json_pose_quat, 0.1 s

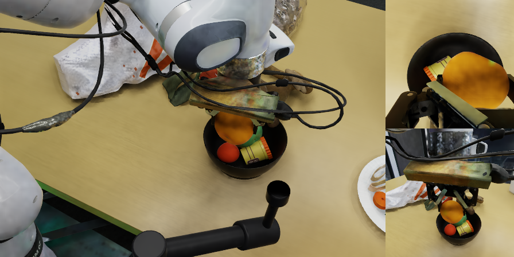R 382 -241 133, 6 2 -100, -25 97 1, 72. Camera -214 -512 863, 56 34 -75, 52 -86 0
{"arm": {"position": [0.382, -0.241, 0.133], "rotation": [0.030, -0.125, 0.992, 0.007], "gripper": 0.072}}

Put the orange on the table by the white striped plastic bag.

{"arm": {"position": [0.374, -0.241, 0.141], "rotation": [0.018, -0.116, 0.993, 0.002], "gripper": 0.032}}
